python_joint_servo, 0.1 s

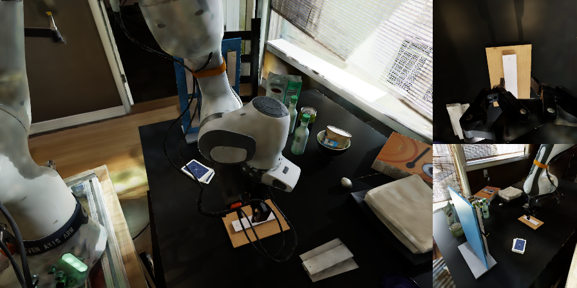R joints -5 24 -7 -144 20 166 -14, 428 -111 53, -2 4 -100, 27 96 4, 62. Camera 160 -400 626, 37 66 -65, 86 -51 -2
arm.servo_j([-0.082, 0.413, -0.127, -2.515, 0.353, 2.893, -0.250])
arm.gripper.move(0.062)

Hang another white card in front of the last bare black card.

arm.servo_j([-0.080, 0.439, -0.130, -2.558, 0.336, 2.990, -0.290])
